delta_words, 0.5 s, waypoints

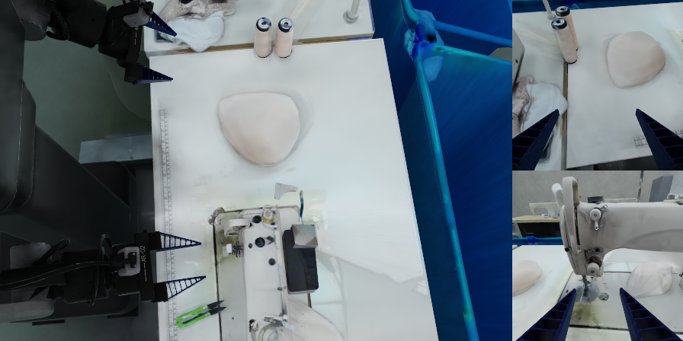R -105 935 105, 98 12 17, 17 1 -99, 59. L -177 947 529, 80 59 -4, -3 -2 -100, 103. Camera 1057, 0 96 28, 100 0 0

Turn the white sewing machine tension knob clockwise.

R right 43 up 1 away 16 tipaway 1 cw 4 tipright 7 close 16
